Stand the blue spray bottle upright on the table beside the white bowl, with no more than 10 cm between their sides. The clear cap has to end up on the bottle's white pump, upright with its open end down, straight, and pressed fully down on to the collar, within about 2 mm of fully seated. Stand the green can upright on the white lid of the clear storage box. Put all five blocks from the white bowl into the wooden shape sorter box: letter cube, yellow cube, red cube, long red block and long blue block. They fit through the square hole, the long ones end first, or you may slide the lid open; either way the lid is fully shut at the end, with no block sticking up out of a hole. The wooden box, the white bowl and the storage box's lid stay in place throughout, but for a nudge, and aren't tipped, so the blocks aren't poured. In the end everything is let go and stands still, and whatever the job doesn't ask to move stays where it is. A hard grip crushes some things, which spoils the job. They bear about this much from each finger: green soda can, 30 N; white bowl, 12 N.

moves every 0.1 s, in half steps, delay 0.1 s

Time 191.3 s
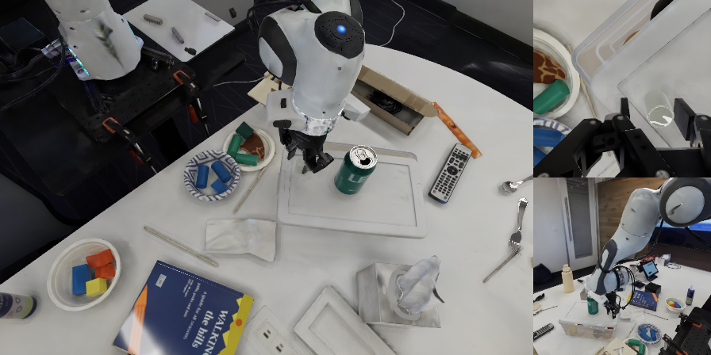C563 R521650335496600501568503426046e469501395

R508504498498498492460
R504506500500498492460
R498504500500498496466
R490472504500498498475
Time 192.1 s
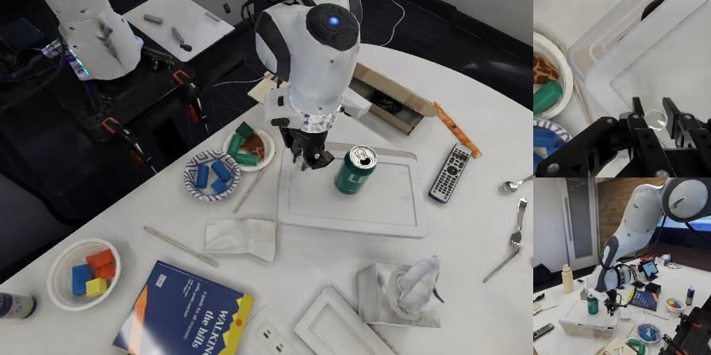C563 R522645334502600500569499427024e466498395

R489444515504502504490
R483470517504502506490
R481484515504502508490
R483488513502502510490
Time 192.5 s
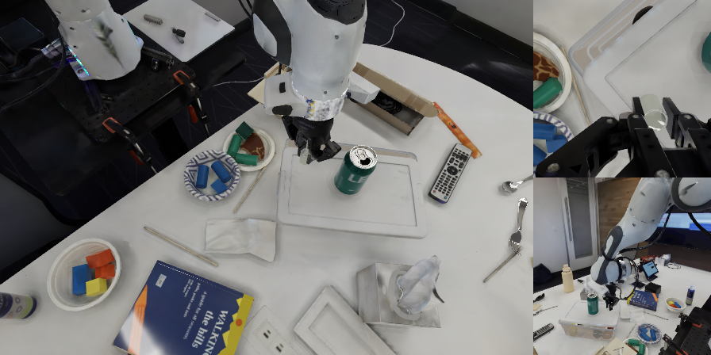C563 R524638333504600500569497428024e463493395

R485488513502502508490
R491486512502504506490
R494488508
R496492504
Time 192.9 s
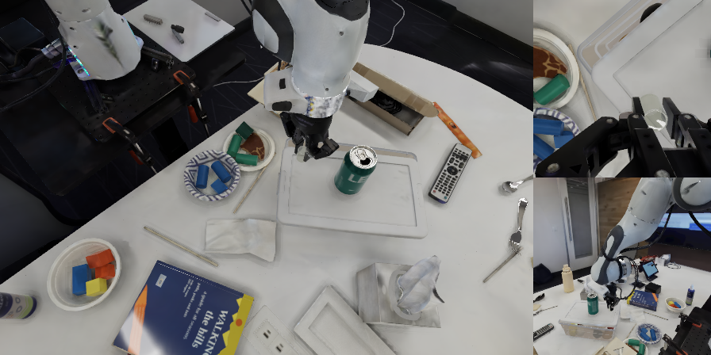C563 R522637335501600500569500428024e462493397

R498496500
hold
hold
hold
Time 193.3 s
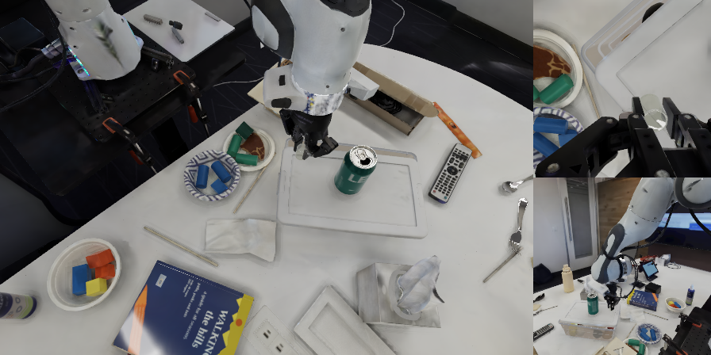C563 R521636335500600501568501427024e461492397

hold
R475498487500498500490
R445494475500496500490
R402488455500492500490
R371480442500486498490
R351474427500484496490
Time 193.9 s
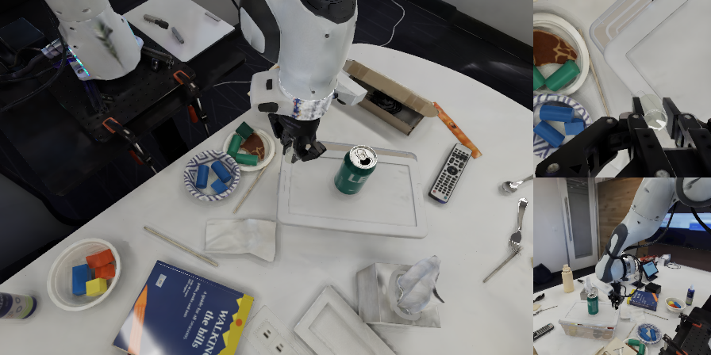C563 R515637333498600501568502427024e460491396

R342468422498482494490
R342468422498482492490
R344468424498480492490
R346470424498480492490
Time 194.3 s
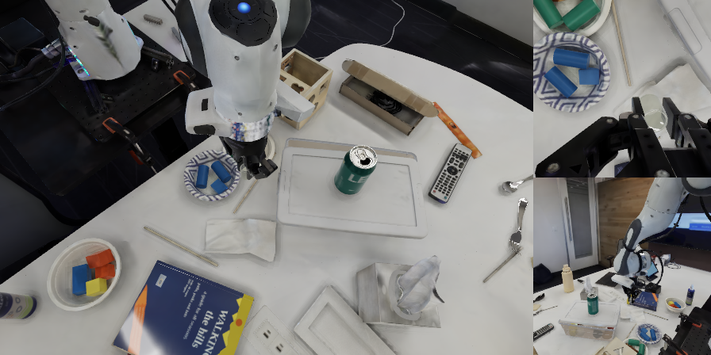C563 R488634320497600502572504431024e451484389

R348472422496480492490
R348474418494480492490
R348476416494480494490
R348478414494480494490
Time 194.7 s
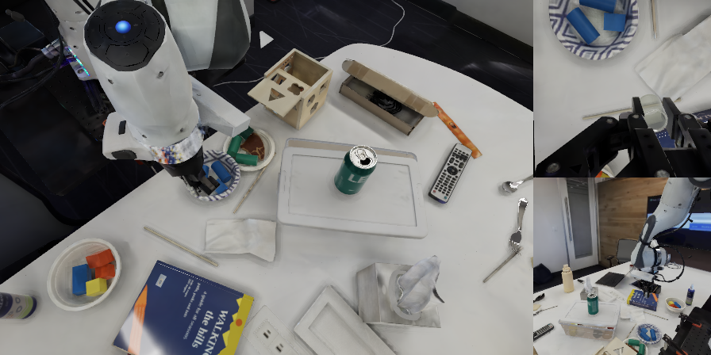C563 R464631310498600504577504436024e441479381

R348480410494480494490
R346482408494480496490
R344484406492480496490
R344486404494480498490e453504444
